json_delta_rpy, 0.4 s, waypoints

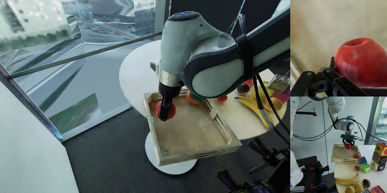R 564 188 57, 0 0 -100, -65 76 0, 73. Camera 322 446 498, 58 -39 -72, -55 -83 0

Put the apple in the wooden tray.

{"arm": {"position": {"x": -3.4, "y": -0.2, "z": -0.9}, "rotation": {"roll": 0.0, "pitch": 0.2, "yaw": 0.1}, "grip": 0.39}}
